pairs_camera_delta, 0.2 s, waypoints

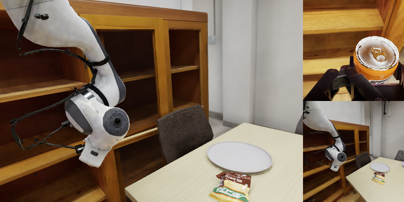R -234 184 731, -44 39 81, 81 -21 54, 59. Camera 407, -9 -97 -23

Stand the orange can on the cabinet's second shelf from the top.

position x=-69 y=-18 z=+57 rotation rx=+1.0 ry=+0.1 rz=+1.1 grip=-40
